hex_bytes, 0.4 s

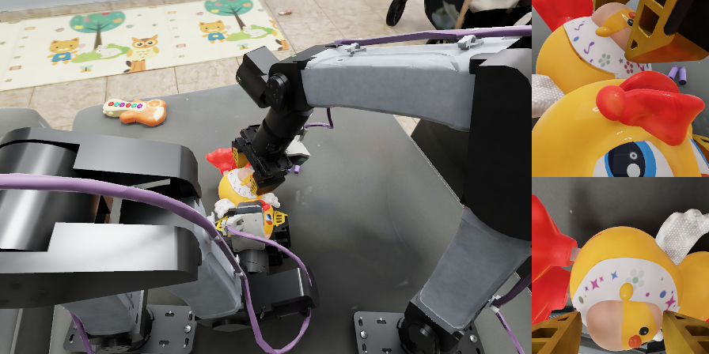R -21 451 325, -37 93 -4, 49 17 -86, 48. L -14 505 260, -1 25 97, 99 -14 5, 82. Camera 551, 2 81 58, 100 -2 0

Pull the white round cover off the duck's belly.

7BF72C6C38DB7E478D53C8067FC8067F280880D000
